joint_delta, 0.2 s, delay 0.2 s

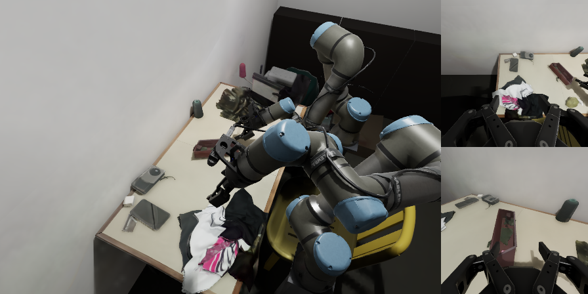R joints -39 -118 -134 35 71 14, 536 -72 101, 74 37 -56, 46 -89 1, 88. L joints -46 -54 -109 -85 71 39, 378 445 441, 51 0 -86, 1 -100 0, 87. Camera 208 775 1050, 28 -58 -76, -90 -43 0

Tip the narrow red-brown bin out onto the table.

R548416468644484500500
